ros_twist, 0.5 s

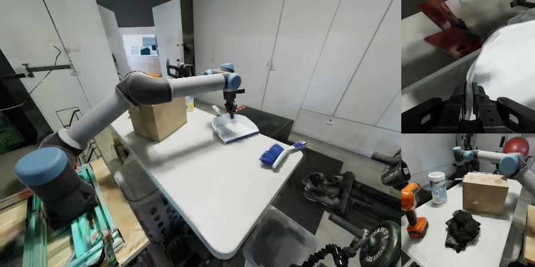R 856 -125 57, -5 -26 -96, -43 -86 26, 7. Camera 138 -602 447, 58 62 -53, 72 -69 -2

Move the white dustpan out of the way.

twist: {linear: {x: 0.000, y: 0.000, z: -0.009}, angular: {x: 0.00, y: 0.00, z: 0.00}}
gripper: {position: 0.000}
